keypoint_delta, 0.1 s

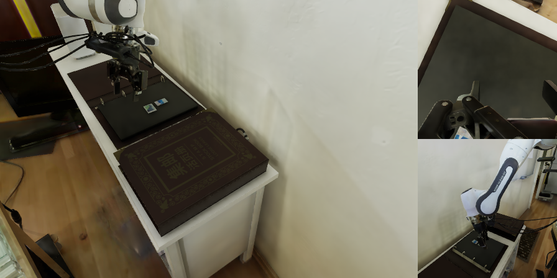R -281 494 722, -19 95 -26, -87 -4 49, 76. Camera 570, -2 69 72, 100 3 0

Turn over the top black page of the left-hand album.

R521495469471499495479484488
